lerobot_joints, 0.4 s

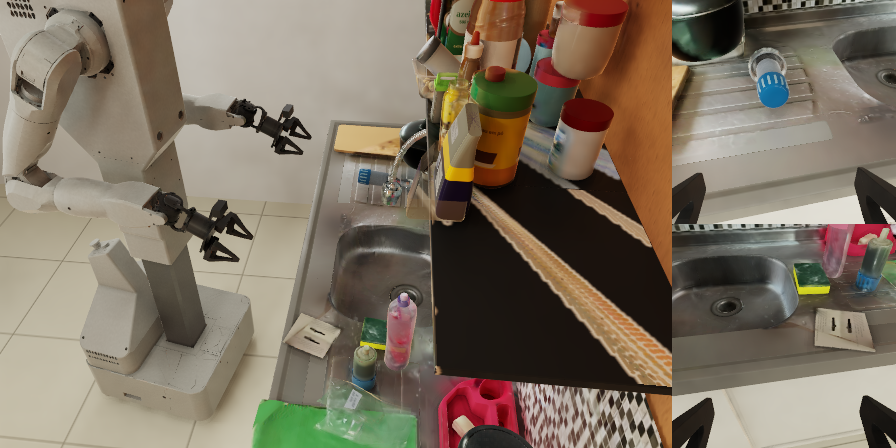R joints 31 -4 -3 126 -3 -27 1, 442 -246 152, 92 1 -39, 1 -100 1, 89. L joints -32 4 4 -126 4 27 0, 438 261 152, 92 2 -39, 1 -100 -3, 89. Torso joints -111. Base. Head 0 52. Camera 973 -1194 1144, -21 73 -65, 96 28 0
{"right_j1.pos": 31.1, "right_j2.pos": -3.7, "right_j3.pos": -2.9, "right_j4.pos": 125.6, "right_j5.pos": -3.5, "right_j6.pos": -27.3, "right_j7.pos": 1.2, "right_grip.pos": 99, "left_j1.pos": -31.8, "left_j2.pos": 4.3, "left_j3.pos": 3.8, "left_j4.pos": -125.9, "left_j5.pos": 3.5, "left_j6.pos": 27.1, "left_j7.pos": 0.1, "left_grip.pos": 99, "t1.pos": -111.4, "forward.pos": 0.0, "left.pos": 0.0, "turn_left.pos": 0.0, "pan.pos": 0.0, "tilt.pos": 52.0}

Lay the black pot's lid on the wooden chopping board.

{"right_j1.pos": 31.1, "right_j2.pos": -3.7, "right_j3.pos": -2.9, "right_j4.pos": 125.6, "right_j5.pos": -3.5, "right_j6.pos": -27.3, "right_j7.pos": 1.2, "right_grip.pos": 99, "left_j1.pos": -31.8, "left_j2.pos": 4.3, "left_j3.pos": 3.8, "left_j4.pos": -125.9, "left_j5.pos": 3.5, "left_j6.pos": 27.1, "left_j7.pos": 0.1, "left_grip.pos": 100, "t1.pos": -111.6, "forward.pos": 16.0, "left.pos": -12.7, "turn_left.pos": 0.7, "pan.pos": 0.0, "tilt.pos": 52.0}
